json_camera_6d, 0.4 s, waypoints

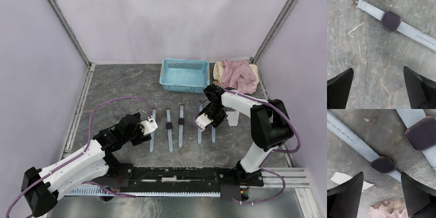R 289 41 928, 3 50 87, -67 -63 39, 63. L -131 97 844, 38 -18 91, 43 90 0, 86. Camera 869, -3 -50 -87
{"right": {"position": [0.289, 0.041, 0.928], "rotation": [-0.740, 0.595, -0.314, -0.672, -0.631, 0.388], "gripper": 0.063}, "left": {"position": [-0.131, 0.097, 0.844], "rotation": [0.822, -0.386, -0.419, 0.426, 0.905, 0.001], "gripper": 0.086}}

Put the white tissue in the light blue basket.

{"right": {"position": [0.288, 0.034, 0.912], "rotation": [-0.991, -0.100, 0.087, 0.130, -0.865, 0.485], "gripper": 0.063}, "left": {"position": [-0.131, 0.097, 0.844], "rotation": [0.821, -0.386, -0.419, 0.426, 0.905, 0.001], "gripper": 0.086}}
